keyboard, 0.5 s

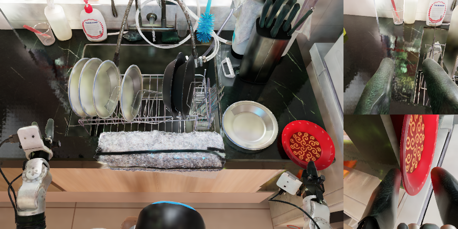R 433 823 259, 28 42 86, 16 -91 39, 30. L -374 713 358, -24 19 95, 97 3 24, 30. Camera 864, 1 88 48, 100 -1 0

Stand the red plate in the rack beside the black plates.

R> d4 f3 w14
